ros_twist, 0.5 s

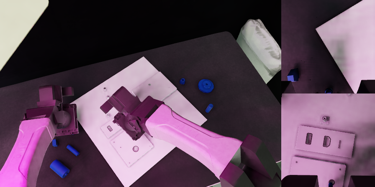R 357 -47 52, 30 16 -94, 49 -87 1, 9. L 444 172 20, 34 -6 -94, -18 -98 0, 31. Camera 144 8 757, 45 -15 -88, -31 -95 0

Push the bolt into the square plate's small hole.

right_twist: {linear: {x: -0.001, y: -0.002, z: -0.005}, angular: {x: -0.03, y: -0.02, z: 0.11}}
right_gripper: {position: 0.000}
left_twist: {linear: {x: -0.002, y: 0.000, z: 0.000}, angular: {x: 0.00, y: 0.01, z: 0.00}}
left_gripper: {position: 0.031}
